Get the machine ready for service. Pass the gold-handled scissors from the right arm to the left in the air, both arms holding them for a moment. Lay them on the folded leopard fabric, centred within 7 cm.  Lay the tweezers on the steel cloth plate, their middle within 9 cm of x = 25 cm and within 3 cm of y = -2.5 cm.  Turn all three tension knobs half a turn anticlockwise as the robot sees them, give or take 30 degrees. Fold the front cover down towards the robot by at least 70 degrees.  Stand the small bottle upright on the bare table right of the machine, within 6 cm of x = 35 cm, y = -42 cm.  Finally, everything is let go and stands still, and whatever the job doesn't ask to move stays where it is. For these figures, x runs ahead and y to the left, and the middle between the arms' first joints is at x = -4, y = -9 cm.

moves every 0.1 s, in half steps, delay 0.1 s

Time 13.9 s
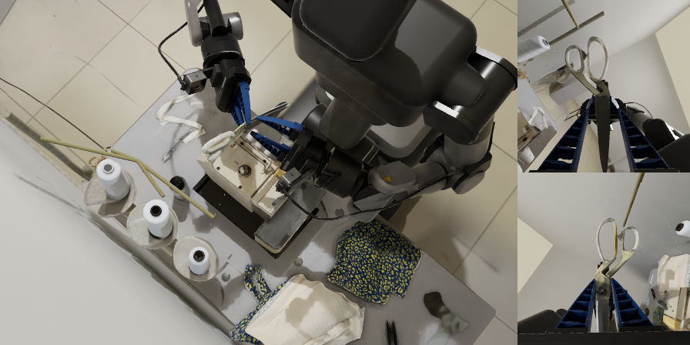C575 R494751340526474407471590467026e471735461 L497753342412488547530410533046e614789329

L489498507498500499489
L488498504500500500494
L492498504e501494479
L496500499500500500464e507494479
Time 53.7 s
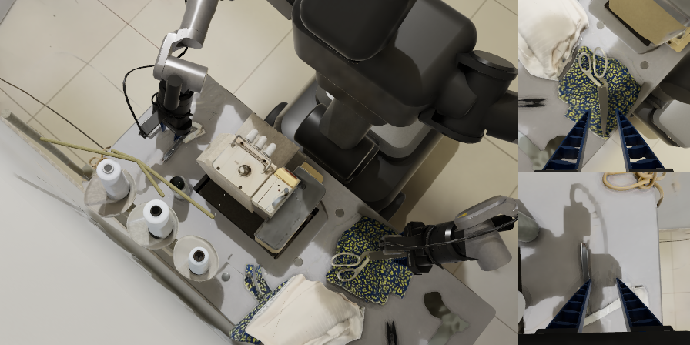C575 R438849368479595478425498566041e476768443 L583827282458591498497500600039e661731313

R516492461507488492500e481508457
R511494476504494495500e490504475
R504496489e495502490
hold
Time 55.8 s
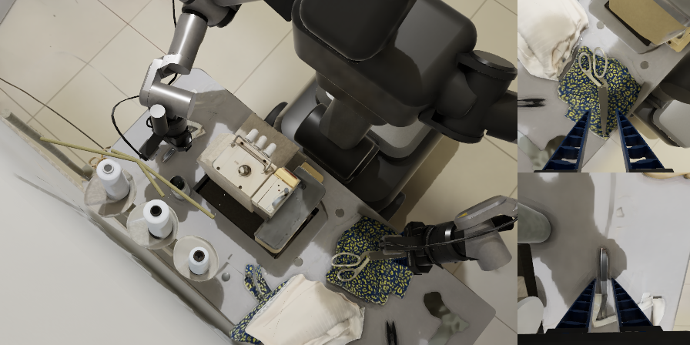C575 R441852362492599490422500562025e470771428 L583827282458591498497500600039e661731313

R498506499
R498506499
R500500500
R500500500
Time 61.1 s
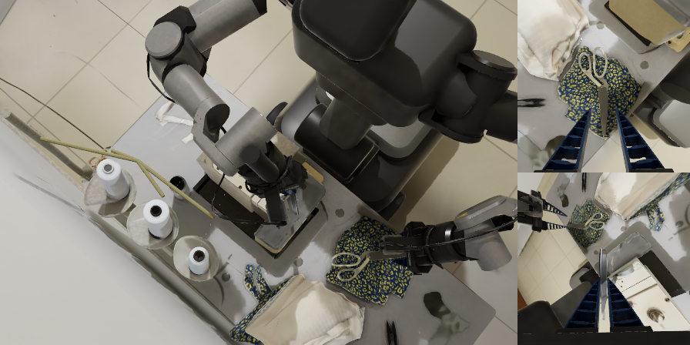C575 R521788312538592491408536484011e461735371 L583827282458591498497500600039e661731313

R549570458527522520490e579456412
R524568458520524526490e581454423
R502562454514526533490e581456436
R482552449504524536490e579460448
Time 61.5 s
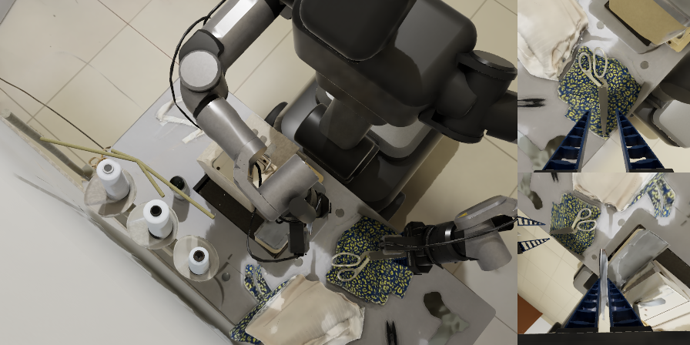C575 R530802304524597503403524507011e476727354 L583827282458591498497500600039e661731313

R472536449499522533490e572464460
R466522452496520528490e559470472
R470512459494514521490e545480480
R480504474495508513490e527488491
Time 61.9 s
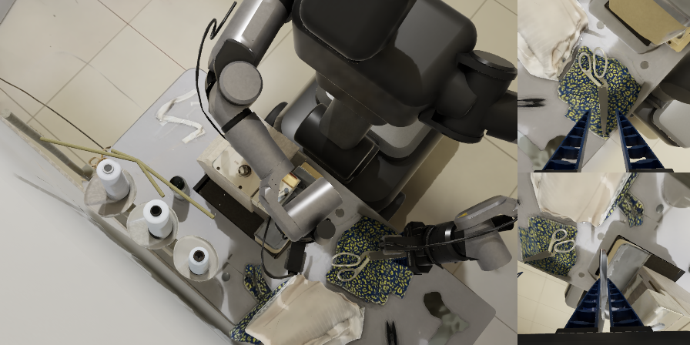C575 R525809294504600501403504522011e489721346 L583827282458591498497500600039e661731313

R491500488498502506490e510494495
hold
hold
hold
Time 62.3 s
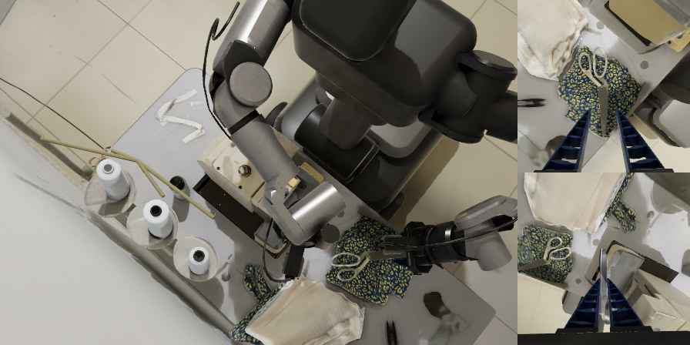C575 R523809292500600500403500524011e492720345 L583827282458591498497500600039e661731313

hold
R494510500
R489520502
R483526507
R481526506
R482526504503500499490
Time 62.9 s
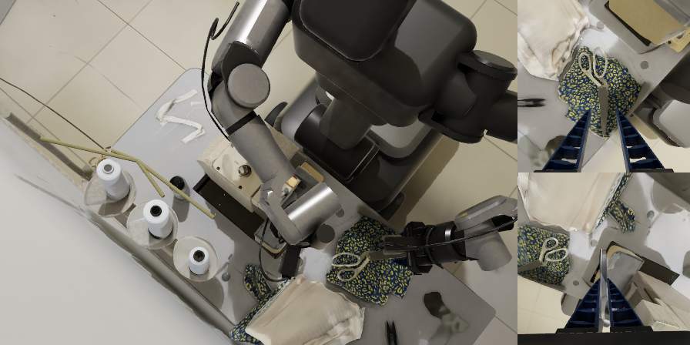C575 R521813292500600499403500524011e491721345 L583827282458591498497500600039e661731313

R482526504
R488520504
R488520504
R484522503502502501490
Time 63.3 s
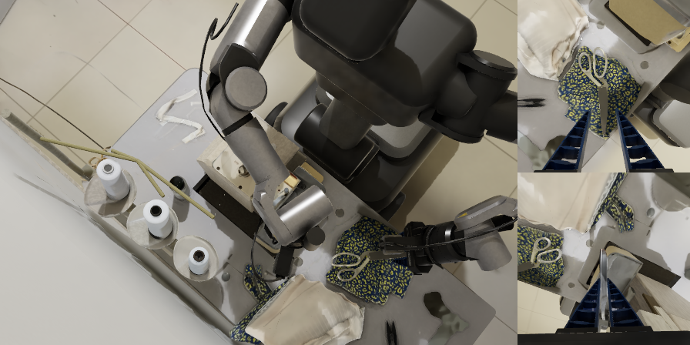C575 R519817293500600500403500524011e490724346 L583827282458591498497500600039e661731313

R481526506
R483526505
R483526505503500499490
R482526504
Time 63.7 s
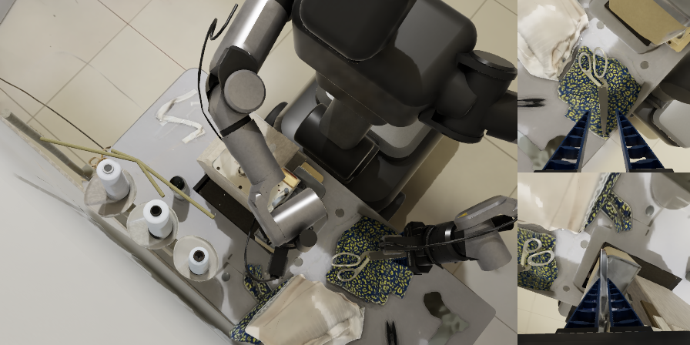C575 R515822293500600501403500524011e489727346 L583827282458591498497500600039e661731313

R488520504
R494516504
R497514503
R497508501502500501518
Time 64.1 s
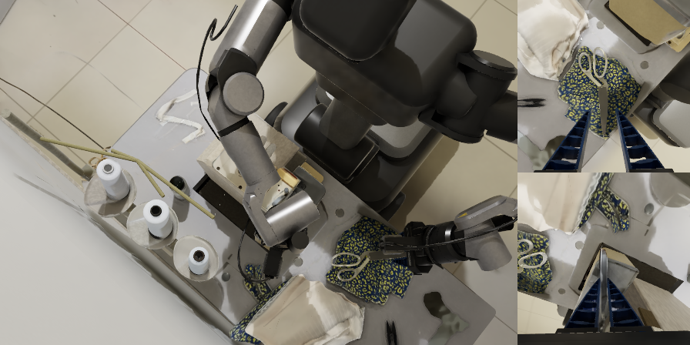C575 R513826294501600502403500525011e489729347 L583827282458591498497500600039e661731313

R497504501502500501518
R501502503500500500514
hold
hold
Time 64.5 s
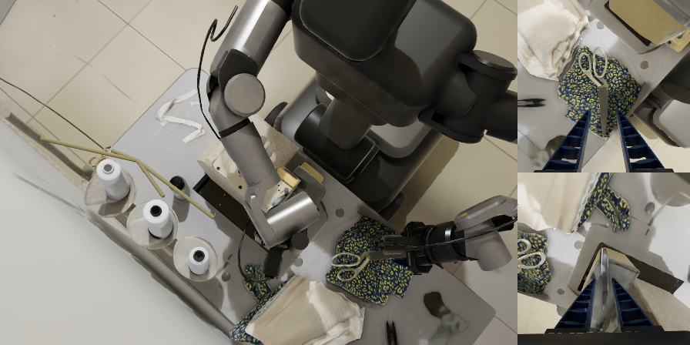C575 R513826294501600502403500524027e489730347 L583827282458591498497500600039e661731313

hold
hold
R501456496
R507410492
R504416484483494500508
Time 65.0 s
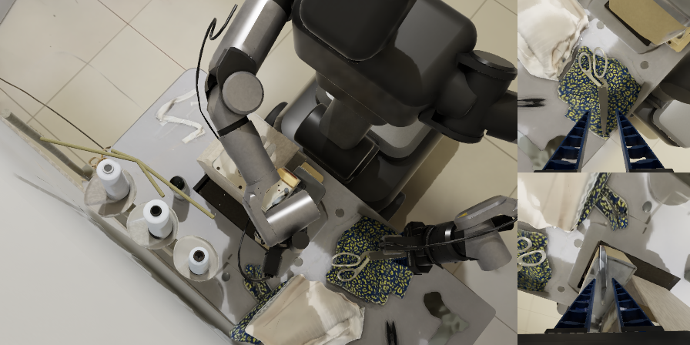C575 R513821295500600503403499525027e487727348 L583827282458591498497500600039e661731313

R493450489468488499508
R485466501465486498511
R482466502464488500508
R484466503466486500512
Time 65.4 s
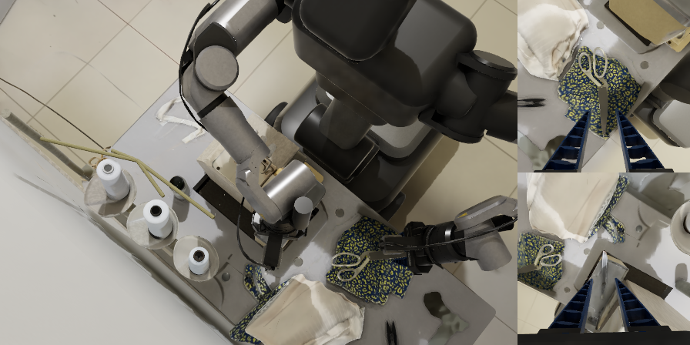C575 R512810292501598481402505518039e476717354 L583827282458591498497500600039e661731313

R484468503466486500508e442482554
R484468503464488500511e444492556
R490470505465486498508
R488470504467486499512
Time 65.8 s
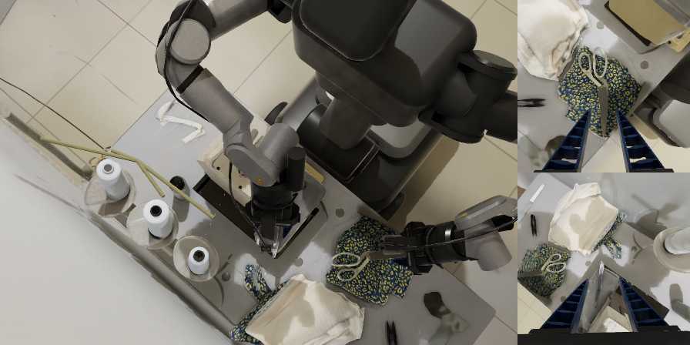C575 R508803291503589455401507507053e464713365 L583827282458591498497500600039e661731313

R485472505467488499508
R487472506467488499511
R487472506467488497508
R488470504467488497505
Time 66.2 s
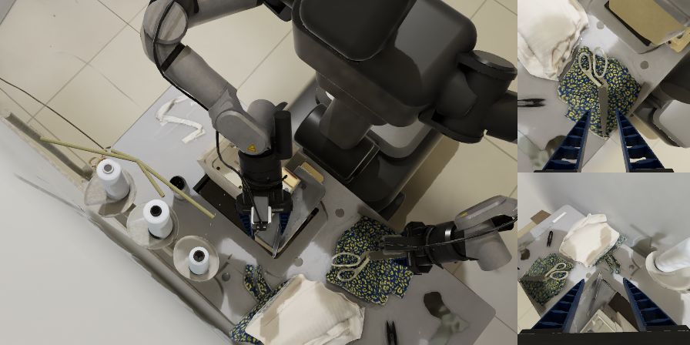C575 R504796290509575434400508495067e455716377 L583827282458591498497500600039e661731313

R486472503467490499500
R488472504465490496500
R488472504465488496500
R483472505467490497500
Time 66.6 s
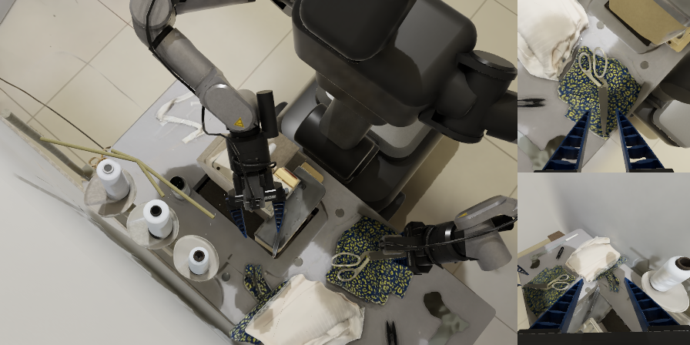C575 R502789290516555418401505484069e449725392 L583827282458591498497500600039e661731313

R483472505467490497500
R482472502467490499500
R478474503467492499500
R484488503482496498500
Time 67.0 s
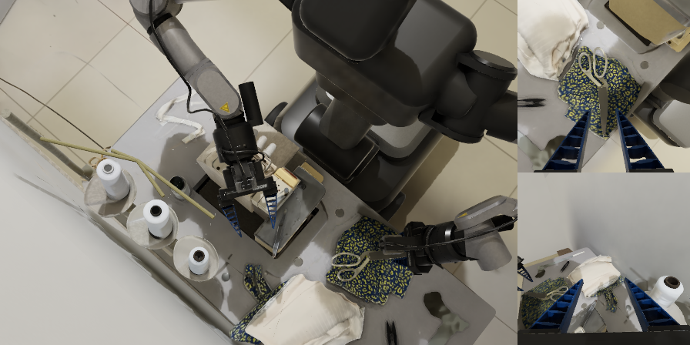C575 R499782290525532408403500474069e448736406 L583827282458591498497500600039e661731313

R490504503
hold
R501496498
R501496498
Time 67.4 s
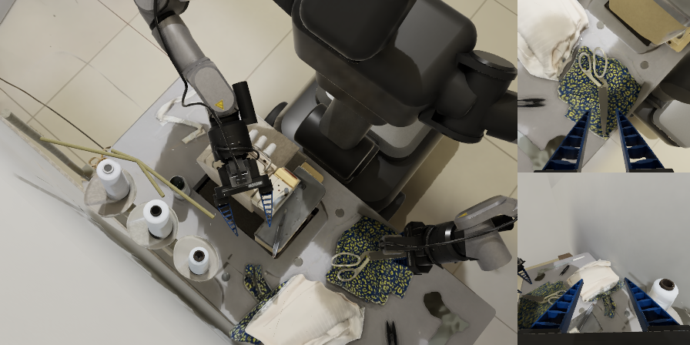C575 R497782290525527407404500474069e449741411 L583827282458591498497500600039e661731313

R501496498
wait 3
Re502506505
R499500502498498495500e504514512
R496500505497498490500e507522522
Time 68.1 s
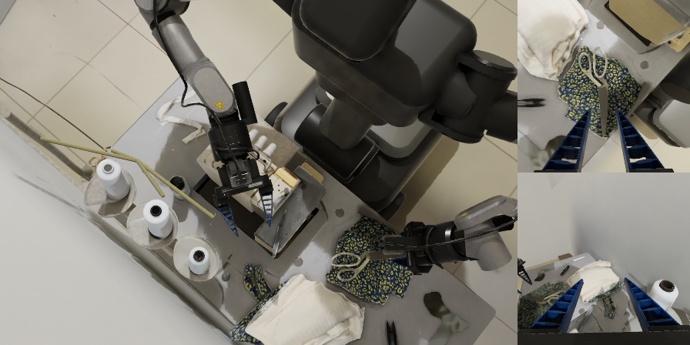C575 R498781290526527407404501473069e449742412 L583827282458591498497500600039e661731313

R486504510498498489500e512530532
R480504514497498486500e517536540
R467508520497500486500e522540551
R456510529497502486500e528542559
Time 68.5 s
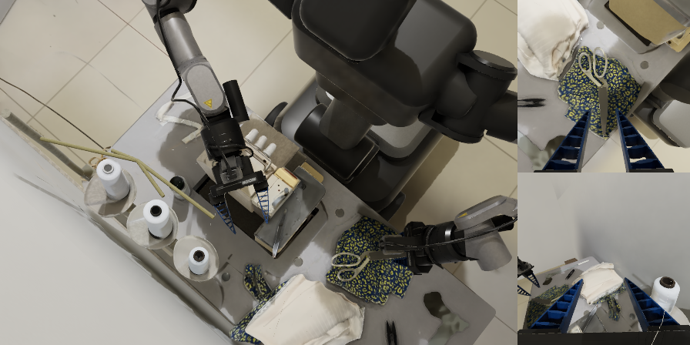C575 R495781292531522407405508470069e452747418 L583827282458591498497500600039e661731313

R441512540497504486500e533538567
R430518553497506486500e539534574
R420526567498508489500e546530578
R417530583500508489500e550522580
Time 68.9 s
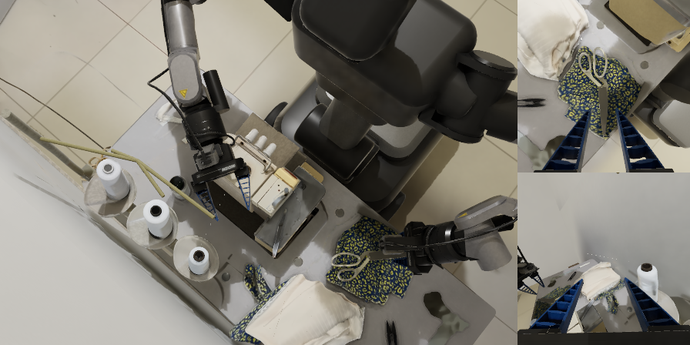C575 R484783301532516407406517471069e459754431 L583827282458591498497500600039e661731313

R417530595500510494500e550512580
R418532602501510496500e551504576
R428530606503510497500e549498569
R436528607504510501500e547490564
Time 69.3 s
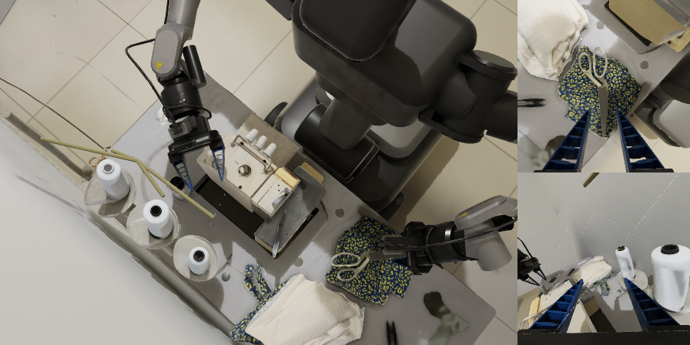C575 R469788320529515405406521475069e469757446 L583827282458591498497500600039e661731313

R449522601504508501500e542486555
R460516586504506501500e536486543
R470510566e527488531
R481506540502504501500e517492519
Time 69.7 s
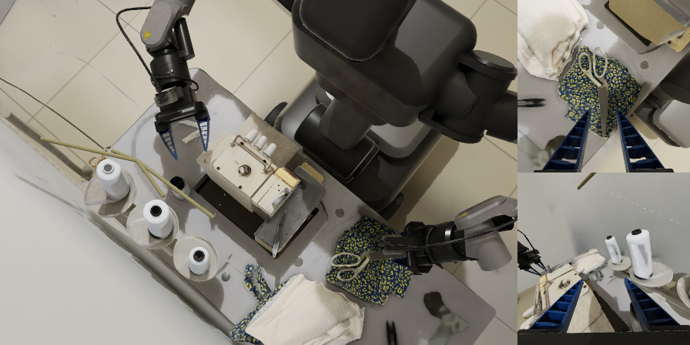C575 R460792339525517405405521479069e476755456 L583827282458591498497500600039e661731313

R490502516e507496509
R499498504
hold
hold
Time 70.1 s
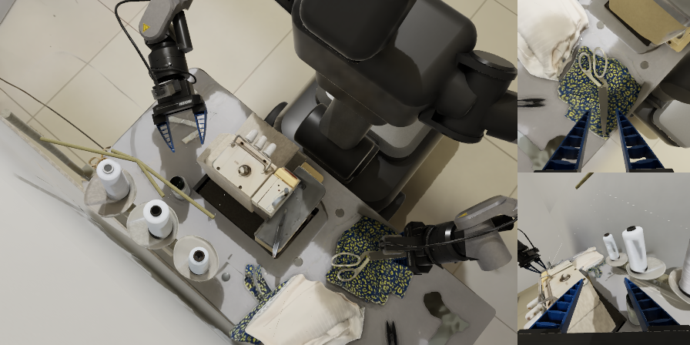C575 R459793342524518405404522481069e478754458 L583827282458591498497500600039e661731313

R498496499
R498496499
R494502500499498504500e499504497
R484518496501496509500e493512485
R471538492505494517500e485522471
R462556486507490522500e478532454
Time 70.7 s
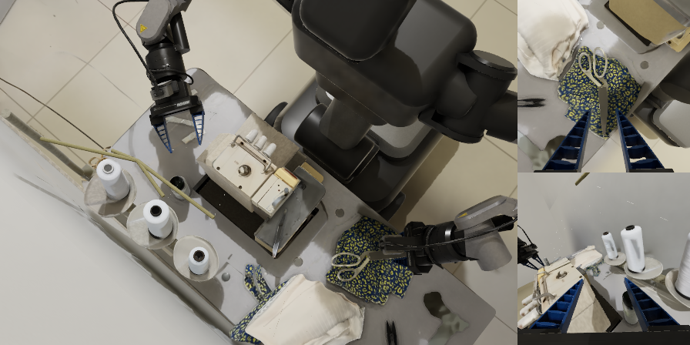C575 R456796342524520405404517479069e476756456 L583827282458591498497500600039e661731313

R457568482509486522500e473536439
R457576478513482524500e467536426
R459580477515480523500e466532418
R468578476517480519500e466524411
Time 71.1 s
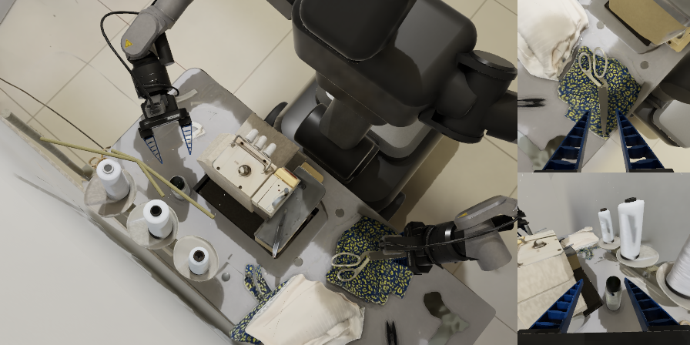C575 R448812340531533411405503469070e471762444 L583827282458591498497500600039e661731313

R478574477521480514500e468516412
R486562480520478509500e471508415
R492546482516480508500e475502423
R497532486513486505500e482498443
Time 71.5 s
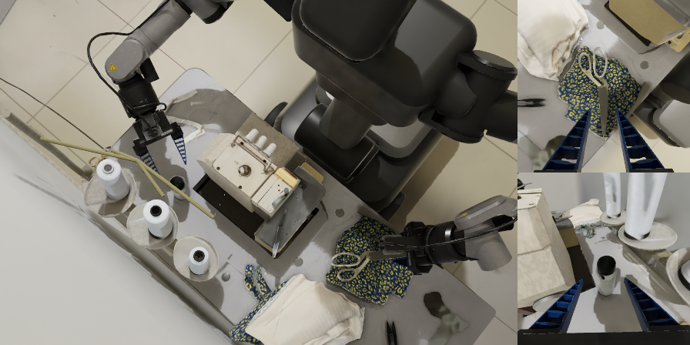C575 R444827337539549422411500455070e465765428 L583827282458591498497500600039e661731313

R501518492508492503500e491498467
R501506496e497500486
hold
hold
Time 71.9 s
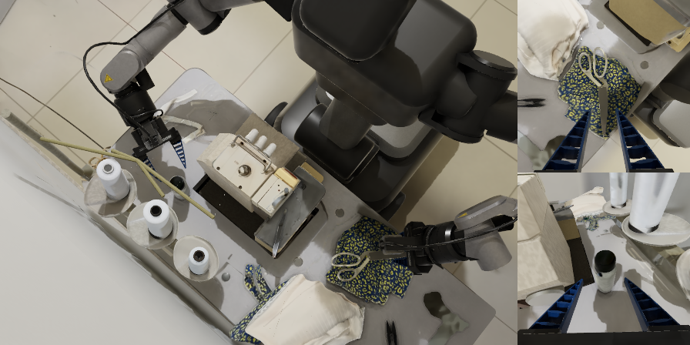C575 R444830336542553427413500450070e463765421 L583827282458591498497500600039e661731313

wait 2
R505506491
R509514482
R511516476
R510516478
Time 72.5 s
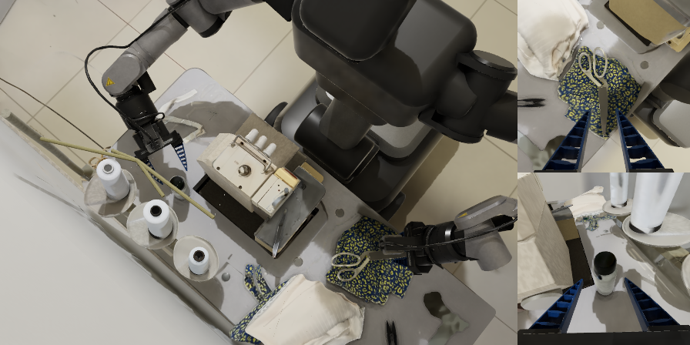C575 R445832333542553427413500450070e464766419 L583827282458591498497500600039e661731313

R509514480
R511514483
R510512484
R507512486
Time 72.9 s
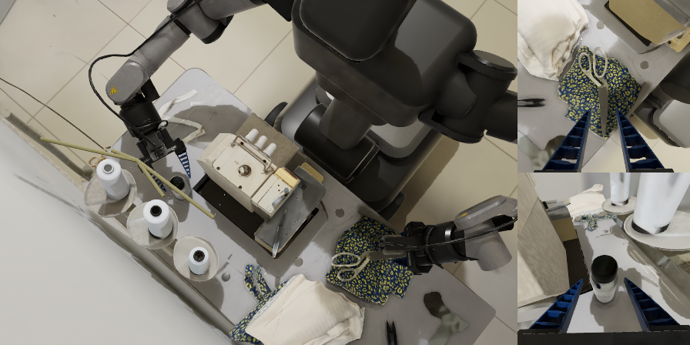C575 R447835330542553427413500450070e465768416 L583827282458591498497500600039e661731313

R507510486
R507510488
R506508489
R502506494
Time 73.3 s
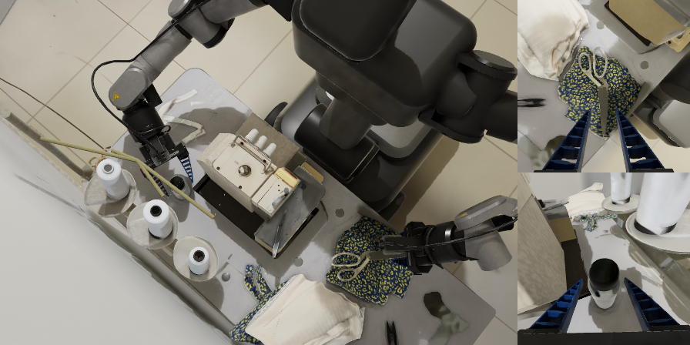C575 R448836327542553427413500450070e465768414 L583827282458591498497500600039e661731313

R501504498502500501465
R502502501502500501465
R502500501500498500477
R499502502500498500490
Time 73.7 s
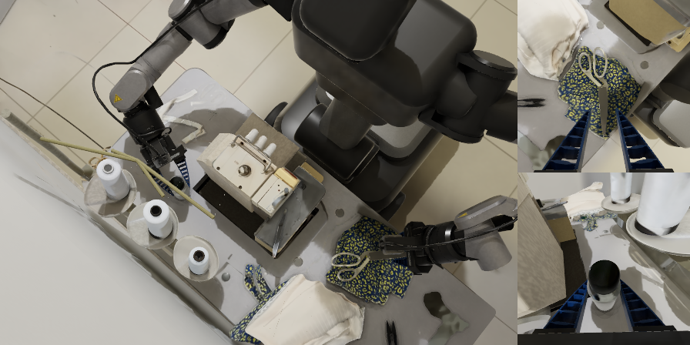C575 R449837326542553427413500450045e465769413 L583827282458591498497500600039e661731313

R500502500500500500490
R502502501500500500490
R501494503
R499488504
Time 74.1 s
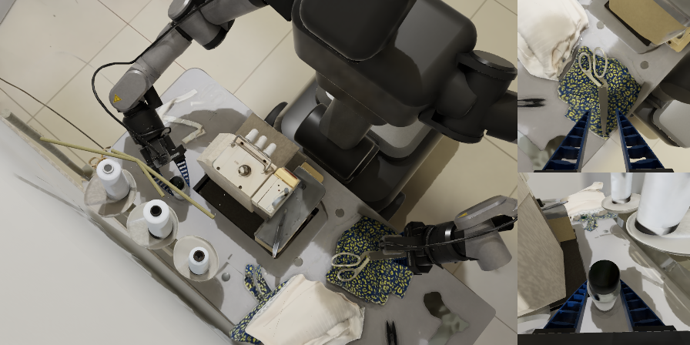C575 R449837326542553427413501450045e465768413 L583827282458591498497500600039e661731313

R491478512
R485474518
R487480512
R495492502e491490507
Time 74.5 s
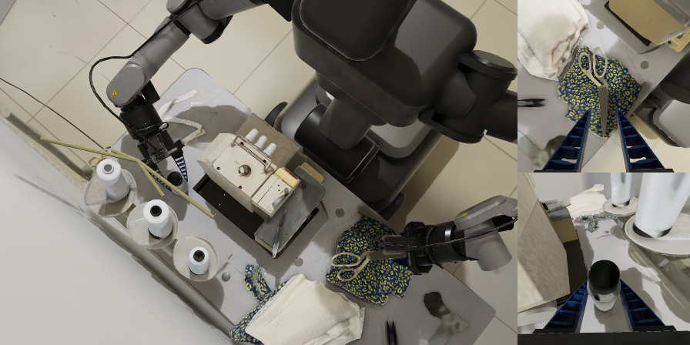C575 R447833329543554427414501450045e464767416 L583827282458591498497500600039e661731313

R499496497e492492504
hold
R496496499
R496496499
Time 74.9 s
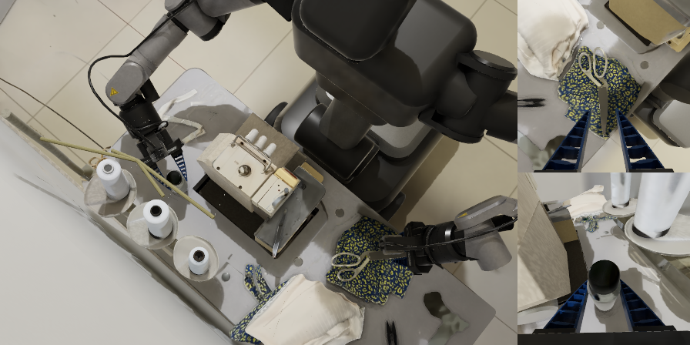C575 R447833329543554427414501450045e463766417 L583827282458591498497500600039e661731313

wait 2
R493500508500504500490
R485502518500508500490
R482504525500510500490
R484504526500510500490
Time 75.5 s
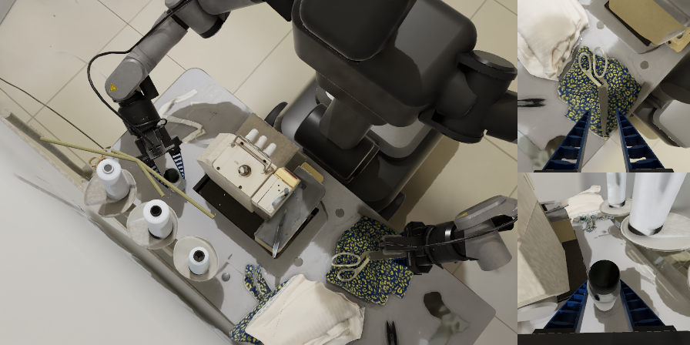C575 R445833331540553426412500453045e464766419 L583827282458591498497500600039e661731313

R484506526501510498490
R484506526501510498490
R482504525500510500490
R482504525500510500490
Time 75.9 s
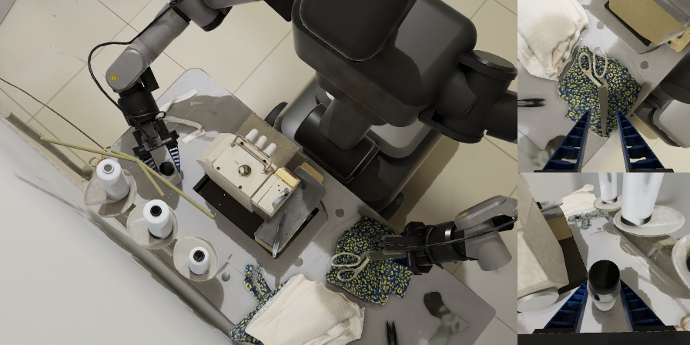C575 R442833336535553423409501459045e465766424 L583827282458591498497500600039e661731313

R490504516500506500490
R490504516502506501490
R486502521500510500490
R482504525500510500490
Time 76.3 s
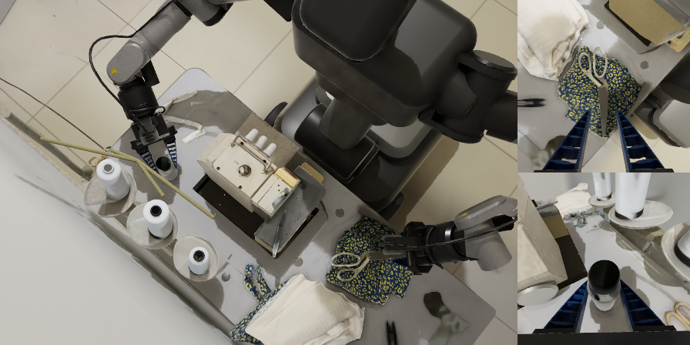C575 R439834339531554421407501464045e466766427 L583827282458591498497500600039e661731313

R483506528500510500490
R482504525500510500490
R484506526500510500490
R483504524500510500490
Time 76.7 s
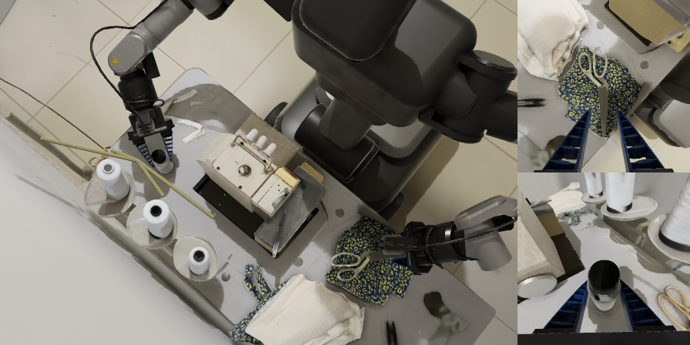C575 R435835344525553419404501471045e467766431 L583827282458591498497500600039e661731313

R482504525500510500490
R490502516500506500490
R497508509
R496512505
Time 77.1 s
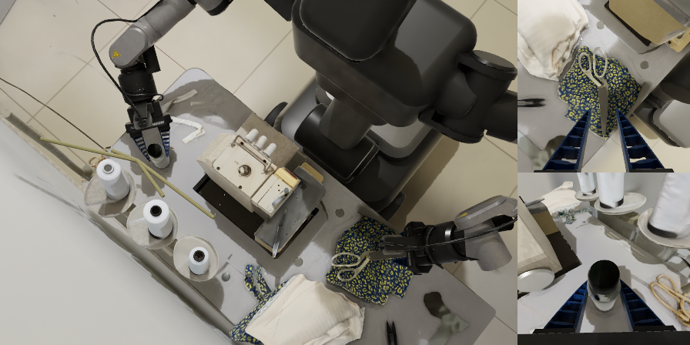C575 R433836348521554418403500475045e468766434 L583827282458591498497500600039e661731313

R497510503501500498526
R501502498501500498526
R503502499500500500518
R504504501
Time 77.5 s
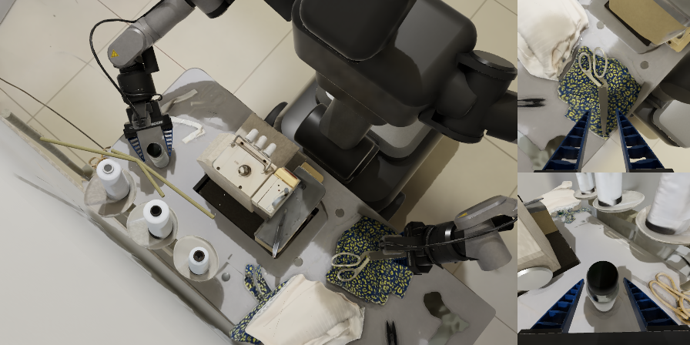C575 R432836348521553418403501476068e468766433 L583827282458591498497500600039e661731313

R503504503
R504504501
hold
R492476535512504502500
R483448570524508504500
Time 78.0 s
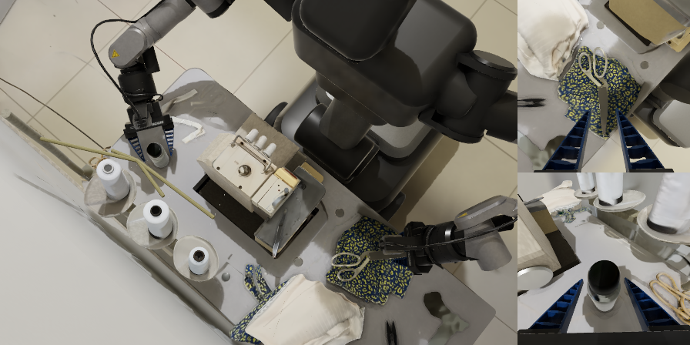C575 R432836349520555419403501477070e468764435 L583827282458591498497500600039e661731313

R477432592529508508500
R481434595529506508500
R490464558517502506500
R499492521506500502500
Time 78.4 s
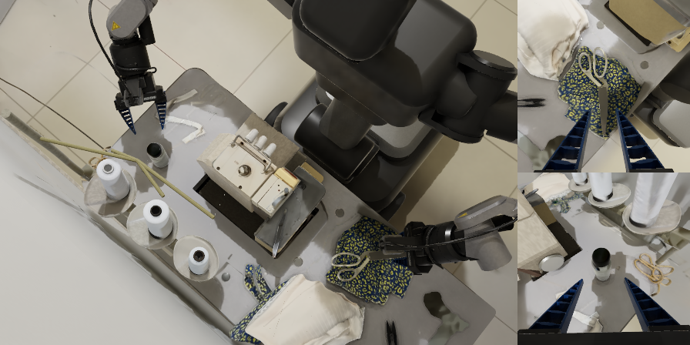C575 R428824365513569429402501483070e467749451 L583827282458591498497500600039e661731313

R503500503
hold
hold
hold
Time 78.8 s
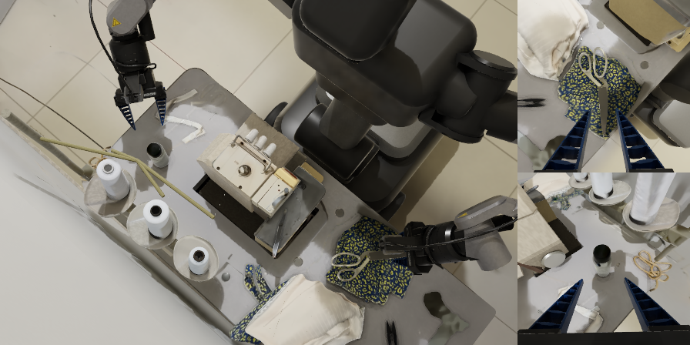C575 R428823367513570430402501483070e467747452 L583827282458591498497500600039e661731313

hold
hold
hold
hold
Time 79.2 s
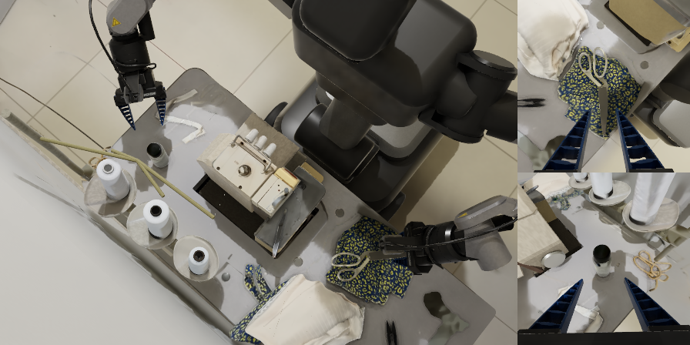C575 R428823367513570430401501483070e467747452 L583827282458591498497500600039e661731313

hold
hold
hold
hold
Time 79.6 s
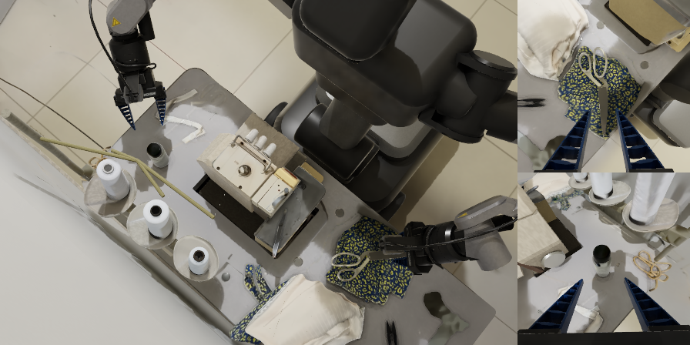C575 R428823367513570430401501483070e467747452 L583827282458591498497500600039e661731313

hold
hold
hold
hold
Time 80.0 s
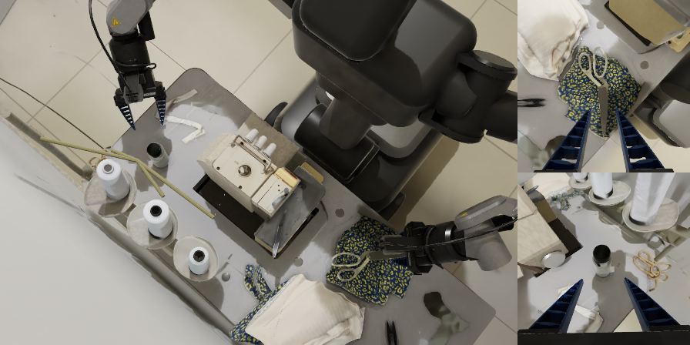C575 R428823367513570430401501483070e467747452 L583827282458591498497500600039e661731313

done
